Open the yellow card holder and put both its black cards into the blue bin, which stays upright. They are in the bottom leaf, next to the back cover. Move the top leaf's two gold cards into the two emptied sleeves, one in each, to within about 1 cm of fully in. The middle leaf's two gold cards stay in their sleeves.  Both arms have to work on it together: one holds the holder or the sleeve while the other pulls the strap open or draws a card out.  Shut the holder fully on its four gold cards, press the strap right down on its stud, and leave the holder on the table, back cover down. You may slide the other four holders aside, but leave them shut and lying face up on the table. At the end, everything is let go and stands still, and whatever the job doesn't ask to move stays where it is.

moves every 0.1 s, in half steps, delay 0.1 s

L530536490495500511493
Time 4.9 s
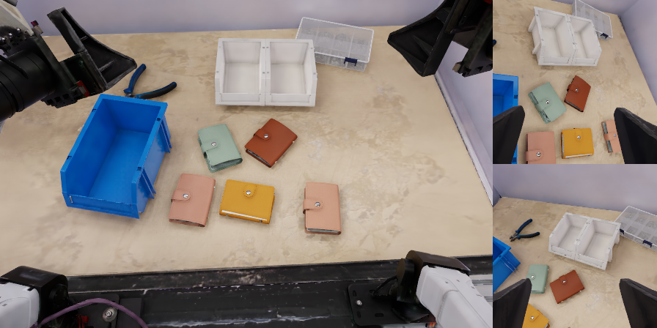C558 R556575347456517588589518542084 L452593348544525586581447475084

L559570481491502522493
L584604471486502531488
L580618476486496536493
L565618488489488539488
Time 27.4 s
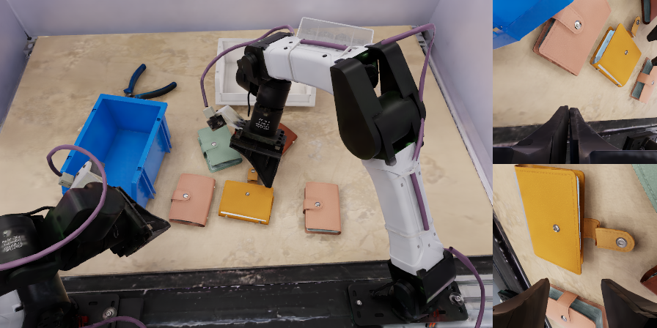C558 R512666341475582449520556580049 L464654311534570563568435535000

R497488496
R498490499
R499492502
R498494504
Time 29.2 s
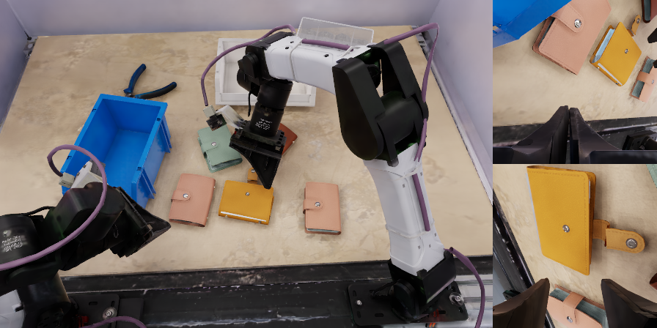C558 R512665339473581447519558579049 L464654311534570563568435535000

R490532475
R489528477
R489524481
R491518482
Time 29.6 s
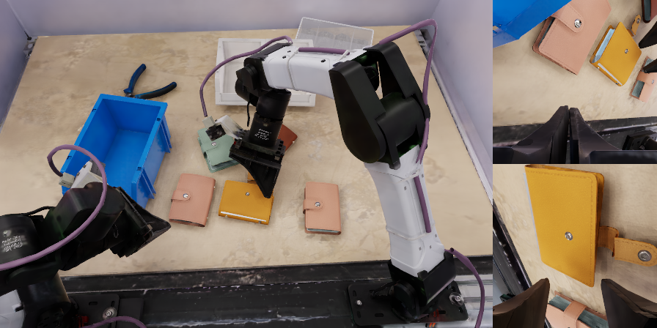C558 R511668336474581447518558580049 L464654311534570563568435535000

R490514479
R493512474
R491510473
R491510478
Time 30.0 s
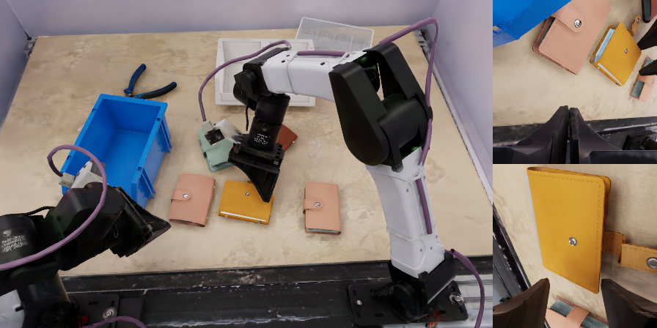C558 R511669334474582448518557580049 L464654311534570563568435535000

R492510485
R494512490
R497512489
R497512489
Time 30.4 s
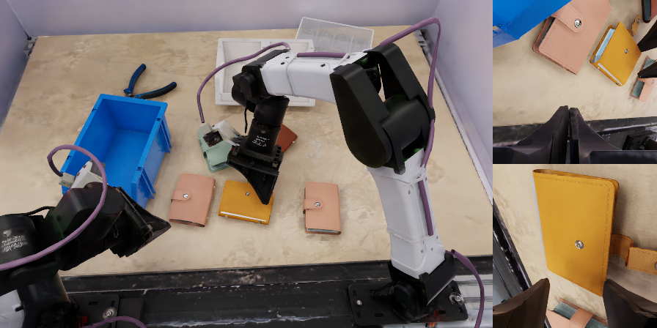C558 R510669333474582449518556581049 L464654311534570563568435535000

R498510490
R496506494
R497504496
R497502496
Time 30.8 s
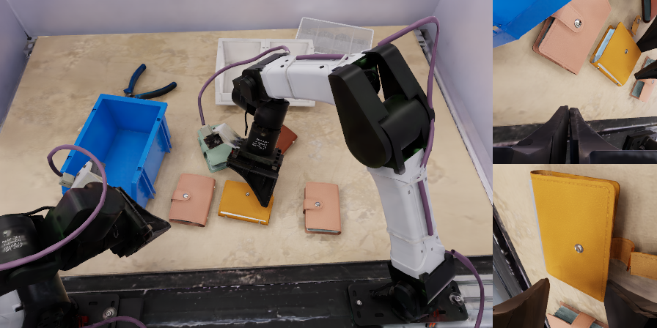C558 R510670332474581448519557580049 L464654311534570563568435535000

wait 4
R501486494
R500472491
R499454484
R498440479
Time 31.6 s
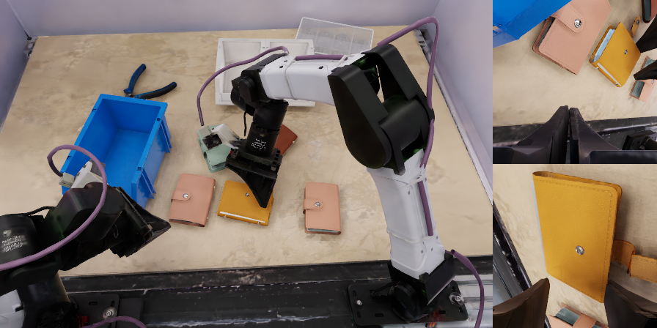C558 R510669331473581448519557580049 L464654311534570563568435535000

R494432463
R492432451
R490444432
R489456420
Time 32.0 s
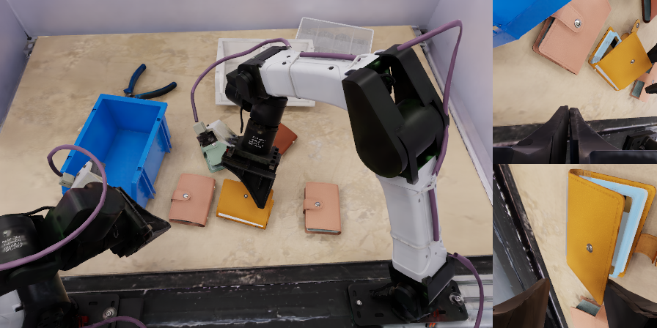C558 R508661326473581449518556581049 L464654311534570563568435535000

R489478416
R482494421
R480516429
R475528435504506502500
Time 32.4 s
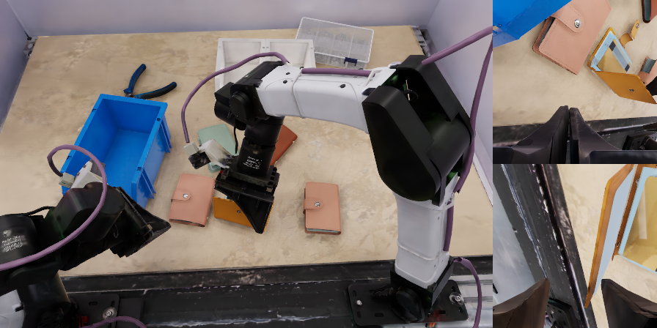C558 R506657311476580446518559579049 L464654311534570563568435535000

R474538451505506503500
R473542461507506504500
R472542476506506505500
R475542483506506505500
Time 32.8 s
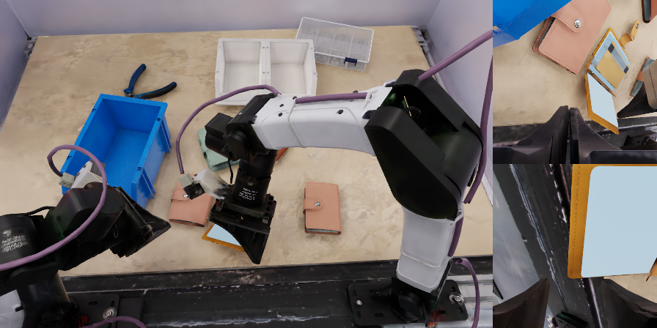C558 R505662300477580445519559578049 L464654311534570563568435535000

R482504518508506506500
R490466546508504506500
R495460580509504505500
R498466605512502504500
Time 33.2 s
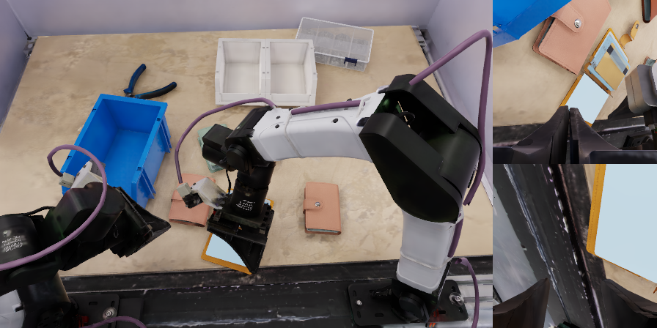C558 R504664299476580446520559578049 L464654311534570563568435535000

R508486590511498501500
R520512584508494493500
R525526578508492488500
R522528583511492488500
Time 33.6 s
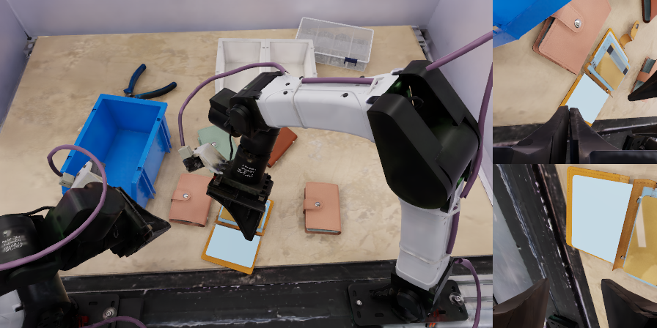C558 R502659311470581449520557579049 L464654311534570563568435535000

R521522569512492490500
R520520562511492492500
R518518552509492491500
R516520556509494491500
